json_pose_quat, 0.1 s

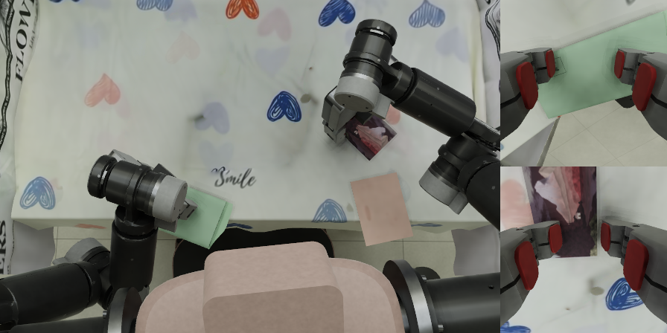R 378 -231 11, -7 -6 -100, -57 82 -1, 57. L 269 164 22, 9 -9 -99, -75 -67 -1, 90. Camera 81 16 1173, 19 -2 -98, -11 -99 0
{"right": {"position": [0.378, -0.231, 0.011], "rotation": [0.042, 0.296, -0.954, 0.019], "gripper": 0.057}, "left": {"position": [0.269, 0.164, 0.022], "rotation": [0.022, 0.911, -0.408, 0.057], "gripper": 0.090}}

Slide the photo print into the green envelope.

{"right": {"position": [0.370, -0.219, 0.011], "rotation": [0.040, 0.289, -0.956, 0.016]}, "left": {"gripper": 0.089}}
